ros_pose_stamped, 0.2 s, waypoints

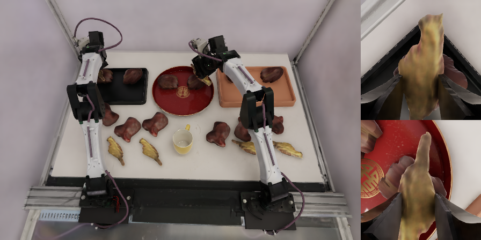R 574 -57 87, 49 50 -71, 70 -71 -1, 40. L 592 456 72, 42 55 -72, 77 -64 -3, 42. Camera -179 12 939, 50 2 -87, 3 -100 -1
right_pose: {position: {x: 0.5742, y: -0.0574, z: 0.0873}, orientation: {x: -0.857, y: -0.351, z: -0.349, w: 0.146}}
right_gripper: {position: 0.0402}
left_pose: {position: {x: 0.5921, y: 0.4555, z: 0.0720}, orientation: {x: -0.842, y: -0.390, z: -0.329, w: 0.172}}
left_gripper: {position: 0.0419}

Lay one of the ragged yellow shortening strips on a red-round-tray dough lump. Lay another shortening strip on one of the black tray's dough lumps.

right_pose: {position: {x: 0.5763, y: -0.0564, z: 0.0723}, orientation: {x: -0.860, y: -0.343, z: -0.351, w: 0.138}}
right_gripper: {position: 0.0401}
left_pose: {position: {x: 0.5912, y: 0.4514, z: 0.0664}, orientation: {x: -0.841, y: -0.391, z: -0.337, w: 0.166}}
left_gripper: {position: 0.0401}
